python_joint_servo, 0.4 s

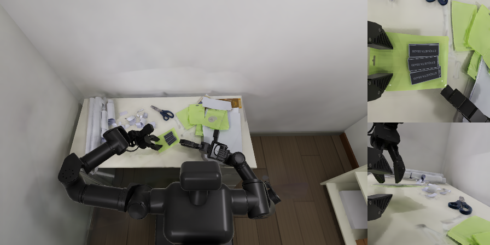R joints -1 -28 20 -115 -111 38 -15, 387 69 83, 34 92 -19, 11 -24 -96, 36. L joints 46 99 37 -126 64 38 -27, 393 218 61, 23 -49 -84, -91 -42 0, 42. Camera -126 42 1278, 48 1 -88, -1 -100 -2
right.servo_j([-0.024, -0.490, 0.355, -2.016, -1.936, 0.666, -0.256])
right.gripper.move(0.036)
left.servo_j([0.806, 1.727, 0.649, -2.198, 1.112, 0.668, -0.471])
left.gripper.move(0.042)

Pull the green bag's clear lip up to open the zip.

right.servo_j([-0.079, -0.423, 0.410, -1.959, -1.894, 0.650, -0.268])
right.gripper.move(0.000)
left.gripper.move(0.030)
